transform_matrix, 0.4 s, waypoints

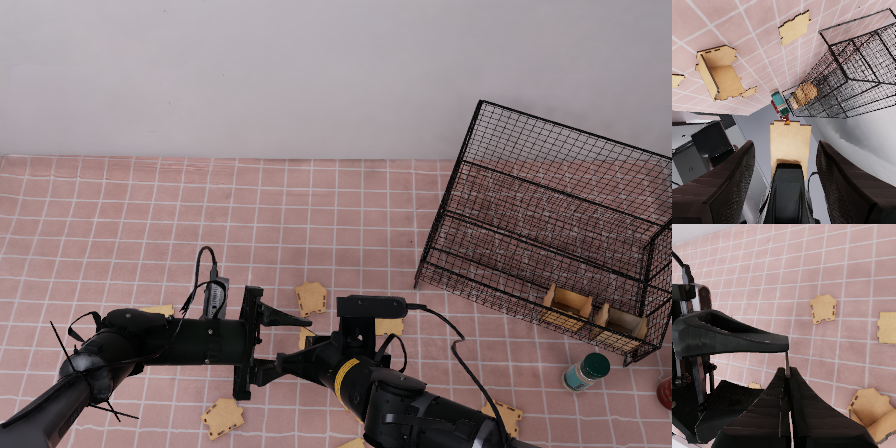R 246 33 176, 50 40 -77, 13 -91 -39, 2. L 252 54 161, 10 -91 -40, 87 -11 48, 49. Camera 18 8 939, 47 0 -88, 0 -100 1
right matrix: 0.858 0.130 0.497 0.246 -0.093 -0.912 0.400 0.033 0.505 -0.389 -0.770 0.176; gripper: 0.002
left matrix: 0.481 0.871 0.100 0.252 0.396 -0.113 -0.911 0.054 -0.782 0.478 -0.399 0.161; gripper: 0.049

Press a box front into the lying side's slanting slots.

right matrix: 0.925 -0.156 0.347 0.246 -0.235 -0.952 0.197 0.016 0.300 -0.264 -0.917 0.153; gripper: 0.000
left matrix: 0.490 0.866 0.098 0.255 0.388 -0.115 -0.914 0.084 -0.781 0.486 -0.392 0.172
